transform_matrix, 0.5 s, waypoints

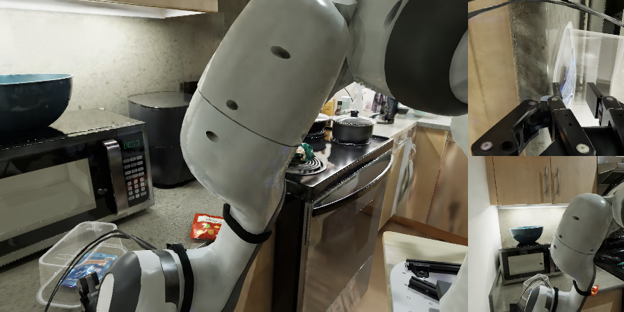R 685 213 26, 85 -41 -32, 28 -14 95, 32. Camera 254 519 475, 36 -87 -34, -93 -38 0
matrix: 0.438 0.284 0.853 0.685 0.899 -0.141 -0.415 0.213 0.003 0.949 -0.317 0.026; gripper: 0.032

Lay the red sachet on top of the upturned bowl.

matrix: 0.548 0.425 0.720 0.645 0.821 -0.441 -0.364 0.218 0.163 0.790 -0.591 0.056; gripper: 0.035
